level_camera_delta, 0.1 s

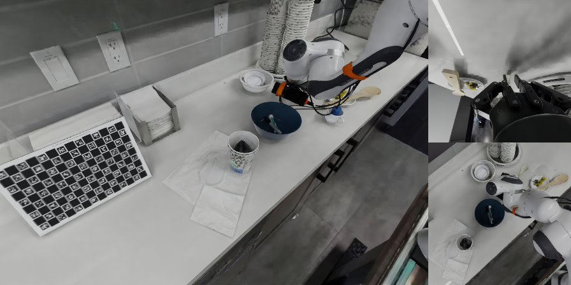R 391 544 815, 43 74 51, -76 -1 65, 28. Camera 567, 0 74 67, 100 0 0

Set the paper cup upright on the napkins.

R501500499500500500502
